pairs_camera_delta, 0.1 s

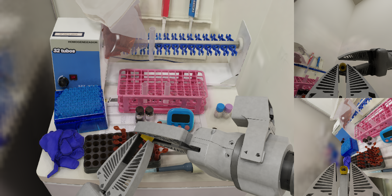R 4 66 512, -75 -11 65, 53 47 70, 39. L -11 87 510, 58 -81 11, 62 36 -70, 21. Camera 612, 2 -66 -75

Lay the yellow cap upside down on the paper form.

R: position x=+0 y=+0 z=+0 rotation rx=+0.0 ry=+0.0 rz=-0.1 grip=-4 | L: position x=-1 y=+0 z=+0 rotation rx=+0.0 ry=+0.0 rz=-0.1 grip=-3
